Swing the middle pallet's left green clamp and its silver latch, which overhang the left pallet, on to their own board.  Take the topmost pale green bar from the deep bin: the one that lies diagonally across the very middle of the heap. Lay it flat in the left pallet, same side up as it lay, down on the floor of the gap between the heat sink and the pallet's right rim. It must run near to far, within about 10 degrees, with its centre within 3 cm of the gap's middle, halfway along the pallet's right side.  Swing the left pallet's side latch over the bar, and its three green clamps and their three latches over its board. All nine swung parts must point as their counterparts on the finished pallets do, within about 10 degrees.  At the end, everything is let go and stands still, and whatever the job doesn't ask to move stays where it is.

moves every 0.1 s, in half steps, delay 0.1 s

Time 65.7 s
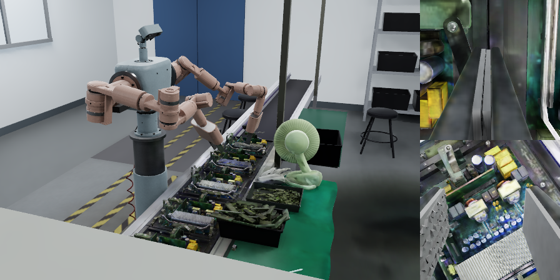C520 R510671696538581544564511424039e462602591 L555705805478597509534499594000e528630850

L520510511499500496500
L511516503
L504526499
L501530498
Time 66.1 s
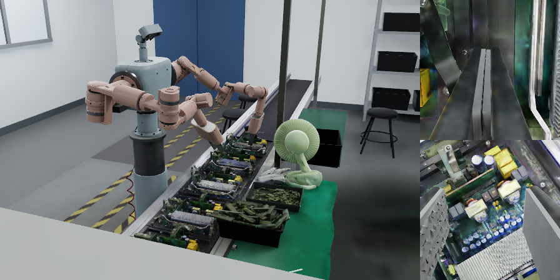C520 R510671696538581544564511424039e462602591 L559707807481598508534499594000e528630851

L499520498
L501508487
L504502476
L502500470
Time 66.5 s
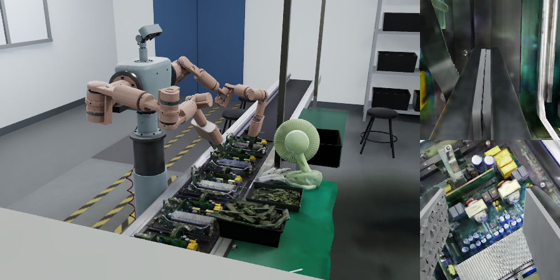C520 R510671696538581544564511424039e462602591 L559711805481598508534499594000e528632850

L504500470
L498500471
L494500471
L492500471
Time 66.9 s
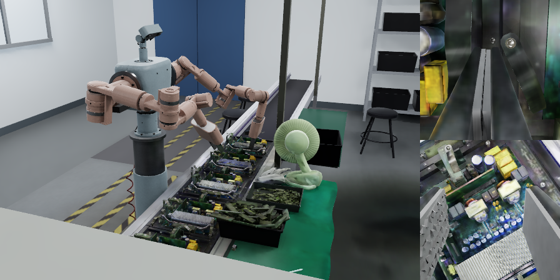C520 R510671696538581544564511424039e462602591 L559711800480598508533499594000e529633845

L492500471
L495500481
L489500484
L482500482
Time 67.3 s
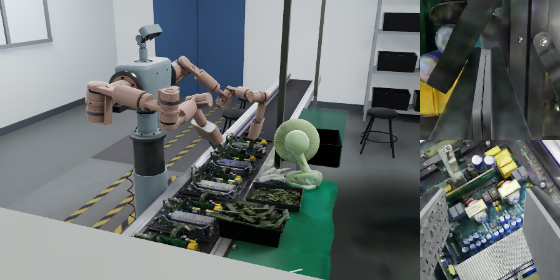C520 R510671696538581544564511424039e462602591 L558711795480598508533499594000e530634842

L478500479
L478500479
L486502487
L482502497
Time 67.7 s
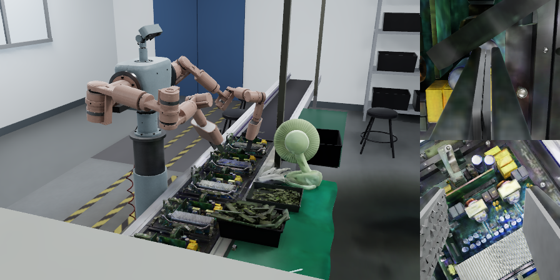C520 R510671696538581544564511424039e462602591 L554711792481598508533499594000e529635842

L475500501
L470500502
L475502501
L484502502
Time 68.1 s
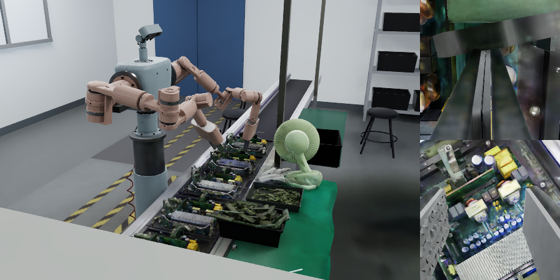C520 R510671696538581544564511424039e462602591 L549711791481598508534499594000e528637843

L490500503
L499488502
L502476499
L504472499
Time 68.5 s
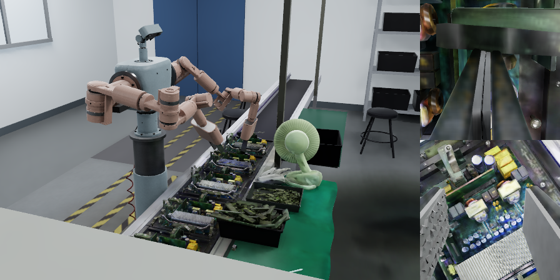C520 R510671696538581544564511424039e462602591 L547710791480598508534499594000e528637844

L506472498
L506474498
L497474497501500502540e512480499
L490474494502500506540e514480492
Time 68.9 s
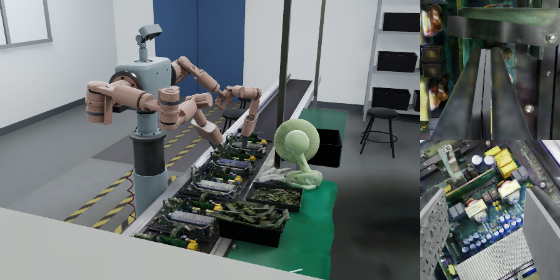C520 R510671696538581544564511424039e462602591 L548704791480598508534499594010e529634843

L488474493503500510540
L487474491503500510540
L487474491502500508529
L488474493502500508509
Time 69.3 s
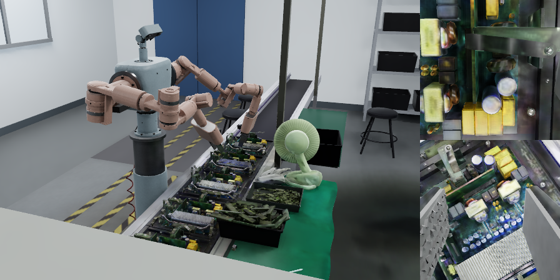C520 R510671696538581544564511424039e462602591 L545699790475596510534499594072e532631841

L490482494502500506500
L492482494502500508500
L488478495503500510500
L487474491502500508500
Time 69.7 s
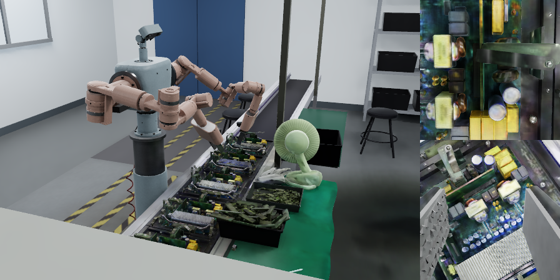C520 R510671696538581544564511424039e462602591 L543695790470595512534499594081e533629838

L487474491504500507500
L488474493503502510500
L488474493503502510500
L488476493502500508500
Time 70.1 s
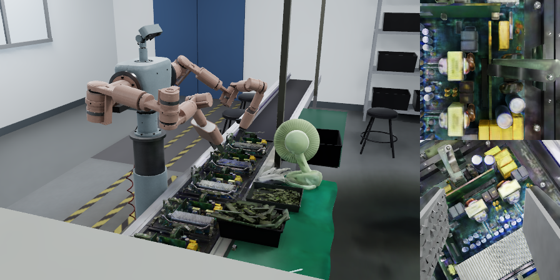C520 R510671696538581544564511424039e462602591 L540690788464592514534499594081e535627835

L487474491502500508500
L488474493502500508500
L487474491502500508500
L487474491503500510500
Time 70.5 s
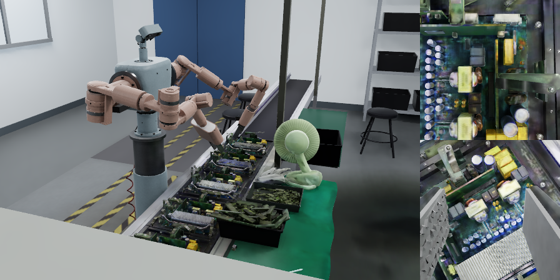C520 R510671696538581544564511424039e462602591 L537685787458589516534499594081e536625831

L488474493505500509500
L488474493504500507500
L490478493502500508500
L490478493502500508500
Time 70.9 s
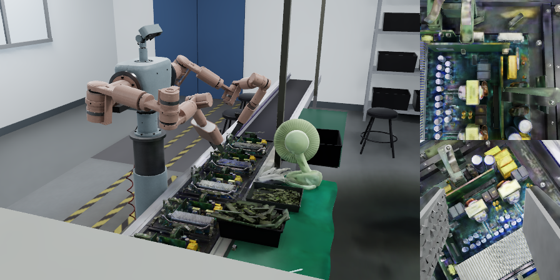C520 R510671696538581544564511424039e462602591 L534679786452586518534499594081e538623827

L488476493502500508500
L486474494503502510500
L490480494502500508500
L496490495
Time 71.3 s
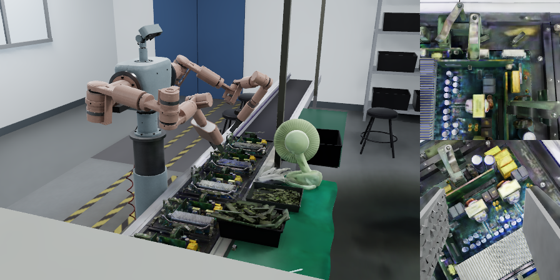C520 R510671696538581544564511424039e462602591 L532674785447582520534499594081e539621824

hold
hold
hold
hold
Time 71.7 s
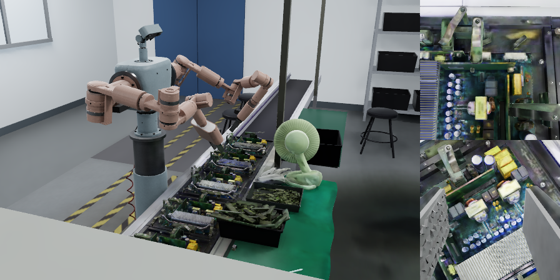C520 R510671696538581544564511424039e462602591 L531673784446582520534499594081e539621824

hold
hold
hold
hold
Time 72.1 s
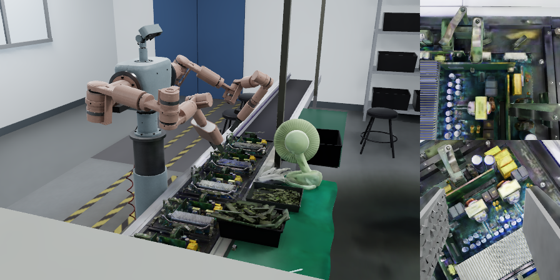C520 R510671696538581544564511424039e462602591 L531673784446582520534499594081e539621824

hold
hold
hold
hold
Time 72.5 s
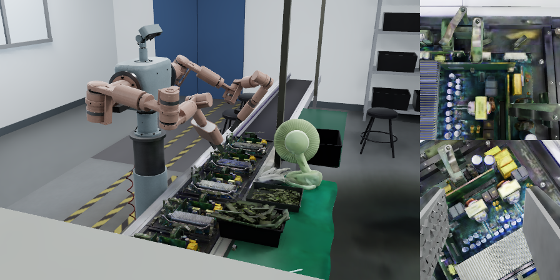C520 R510671696538581544564511424039e462602591 L531673784446582520534499594081e539621824

hold
hold
hold
hold
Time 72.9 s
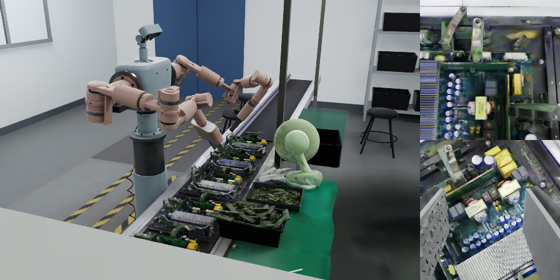C520 R510671696538581544564511424039e462602591 L531673784446582520534499594081e539621824

done
